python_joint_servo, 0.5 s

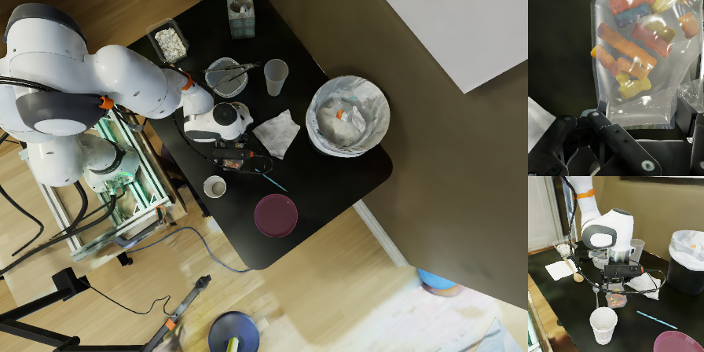R joints -16 25 -3 -143 9 166 -84, 428 -151 63, -1 2 -100, -84 54 2, 67. Camera 383 -440 1104, 8 10 -99, 86 -52 2
arm.servo_j([-0.272, 0.431, -0.049, -2.488, 0.153, 2.898, -1.467])
arm.gripper.move(0.067)

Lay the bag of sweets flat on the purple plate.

arm.servo_j([-0.508, 0.537, -0.070, -2.268, 0.146, 2.802, -1.643])
arm.gripper.move(0.026)
